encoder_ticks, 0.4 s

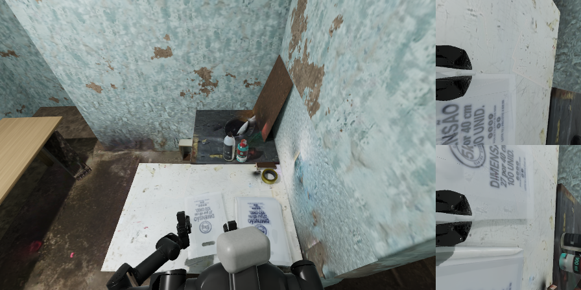R joints 2 -15 43 -115 -36 37 -50, 403 -2 54, 76 10 -64, 13 -99 -1, 9. L joints -7 57 -44 -112 73 8 50, 465 278 56, 76 10 -64, 13 -99 0, 9. Camera -59 78 1353, 67 -3 -75, -5 -100 0
2070,1874,2538,737,1633,2468,1485,9,1966,2694,1549,768,2882,2136,2621,9

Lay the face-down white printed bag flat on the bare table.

2049,1875,2565,777,1629,2441,1478,0,1974,2692,1546,794,2875,2121,2599,0
